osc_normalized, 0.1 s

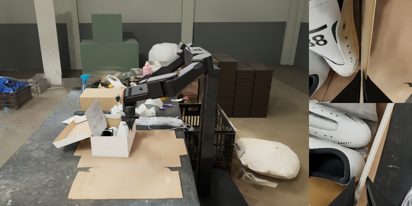R 486 177 119, 36 29 -89, 16 -96 -25, 17. L 463 380 113, 0 17 -99, -98 17 2, 2. Camera 484 1844 811, -10 -93 -34, -99 11 0

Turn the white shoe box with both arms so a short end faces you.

[0.007, 0.008, 0.000, -0.023, -0.029, 0.068, 0.73, -0.052, 0.006, 0.001, -0.016, 0.004, 0.063, 1.00]
